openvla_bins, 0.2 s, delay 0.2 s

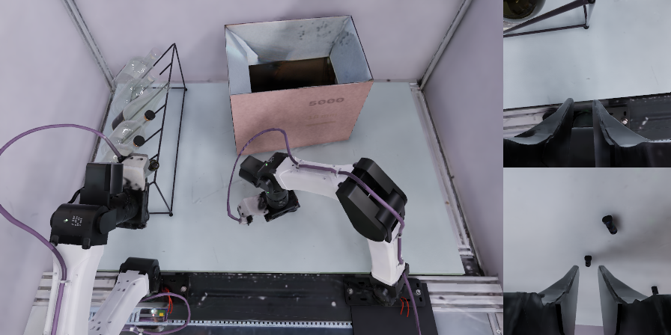R 114 115 1005, 13 48 87, -36 -79 49, 20. L -259 111 812, 10 -6 99, 99 11 -9, 19. Camera 954, -3 -51 -86

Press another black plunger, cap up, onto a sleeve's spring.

128 129 130 128 128 128 61 128 128 128 128 128 128 59
